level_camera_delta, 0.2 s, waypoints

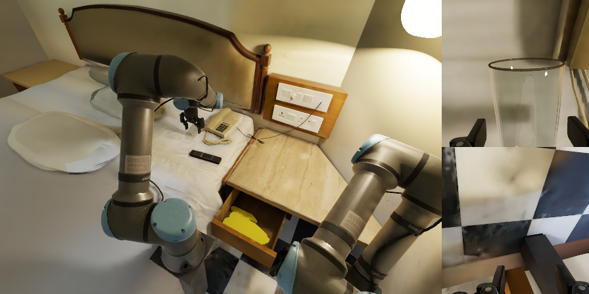R 229 1044 335, -64 77 -8, -28 -33 -90, 54. L -162 775 982, 0 100 0, 90 0 -44, 82. Camera 1044, 0 68 74, 100 0 0

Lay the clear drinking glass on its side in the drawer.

R500500500500500500499 L500511499500500500499
